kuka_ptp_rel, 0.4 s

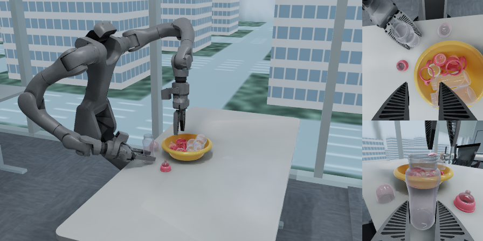R joints -130 -15 8 -119 3 15 38, 274 -99 27, 69 64 -34, 69 -73 1, 65. L joints -40 23 116 -105 -6 -15 -61, 410 -47 164, 2 -11 -99, 4 99 -11, 73. Camera 1001 -1674 848, -32 88 -34, 94 34 0

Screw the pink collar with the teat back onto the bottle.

R: GRIP(46.7)
L: PTP_REL {A1 0.32, A2 -10.55, A3 -0.98, A4 4.34, A5 -8.08, A6 12.89, A7 -1.30}
L: GRIP(75.1)
